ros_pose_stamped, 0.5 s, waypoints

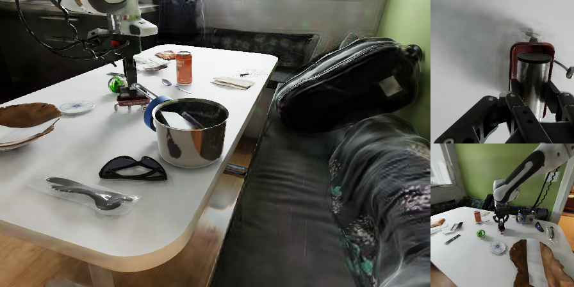R 710 207 62, -2 -1 -100, 48 88 -2, 33. Camera 272 -507 356, 66 56 -50, 66 -75 4
pose: {position: {x: 0.7102, y: 0.2070, z: 0.0620}, orientation: {x: -0.250, y: -0.968, z: 0.006, w: 0.007}}
gripper: {position: 0.0329}

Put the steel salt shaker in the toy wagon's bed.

pose: {position: {x: 0.7128, y: 0.2090, z: 0.0562}, orientation: {x: -0.248, y: -0.969, z: 0.001, w: 0.002}}
gripper: {position: 0.0003}
